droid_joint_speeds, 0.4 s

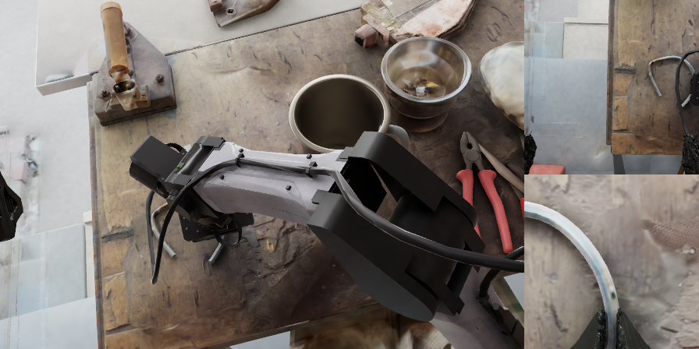R joints 45 127 95 -46 10 43, 351 72 14, 27 2 -96, 2 -100 -1, 9. L joints 13 76 99 -84 7 10, 273 286 312, 49 -1 -87, 1 -100 2, 94. Camera 2 -2 712, 51 -1 -86, -21 -97 -12

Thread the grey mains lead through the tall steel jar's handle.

[-0.02, -0.34, -0.14, -0.14, 0.02, 0.00, 0.98, 0.00, 0.00, 0.00, 0.00, 0.00, 0.00, 0.00]
